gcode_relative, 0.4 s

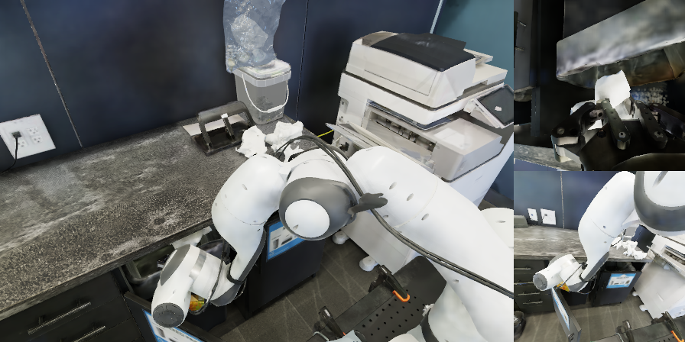R 630 365 -113, 79 -33 -51, 44 89 10, 30. Camera -33 499 737, 66 -42 -62, -53 -85 1

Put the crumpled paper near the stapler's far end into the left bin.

G91 G1 X43.9 Y5.8 Z-9.3 A1.6 B-3.1 C2.8 S0.0
